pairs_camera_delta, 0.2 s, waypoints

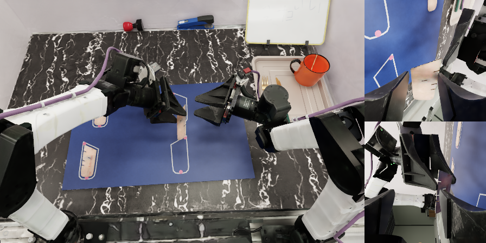R 49 -47 642, -93 -33 18, 1 46 89, 68. L -13 -23 675, 78 11 61, 59 -43 -68, 40. Camera 702, -1 -44 -90

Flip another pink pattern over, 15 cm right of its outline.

R: position x=+1 y=+0 z=+1 rotation rx=-0.2 ry=+0.0 rz=+0.4 grip=+1 | L: position x=+4 y=-30 z=-15 rotation rx=+2.4 ry=+20.5 rz=-7.7 grip=-5
